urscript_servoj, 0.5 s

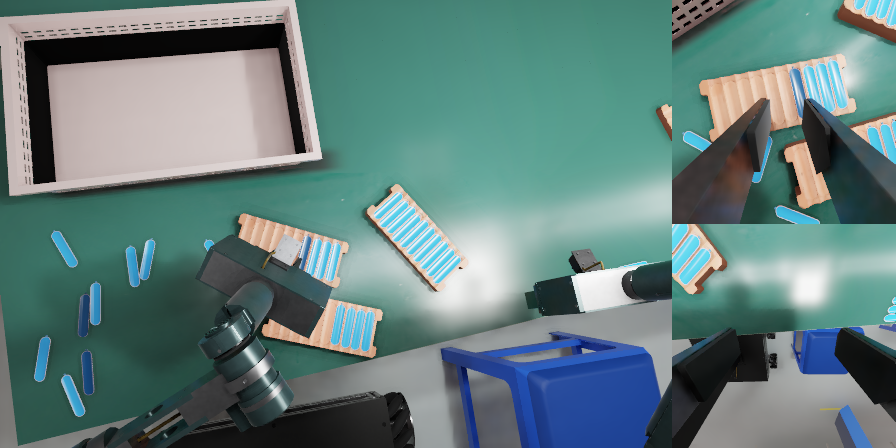R joints -71 72 100 -112 16 134 -4, 421 -426 116, -2 -2 -100, -1 -100 2, 80. L joints -123 -105 153 -73 -13 77 -31, 530 -45 61, 32 -28 -90, -59 -80 4, 25. Camera 444 3 797, 17 -17 -97, -15 -98 15
servoj([-1.2380, 1.2612, 1.7378, -1.9469, 0.2829, 2.3318, -0.0666]) # right
rq_move(0) # right
servoj([-2.1432, -1.8323, 2.6769, -1.2724, -0.2200, 1.3492, -0.5361]) # left
rq_move(176) # left

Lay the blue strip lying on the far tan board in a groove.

servoj([-2.0522, -1.6577, 2.6371, -1.5011, -0.3062, 1.3887, -0.1959]) # left
rq_move(181) # left
